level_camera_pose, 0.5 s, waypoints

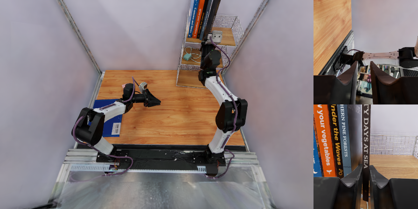R 285 409 687, 13 -47 87, 98 -4 -17, 8. L 2 667 413, 96 20 19, 20 -98 6, 15. Camera 864, -1 86 51, 100 1 0
R571602422513453587598496483008 L500667353596520519520402506015

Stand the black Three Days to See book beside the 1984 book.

R570603422511453588599495485022
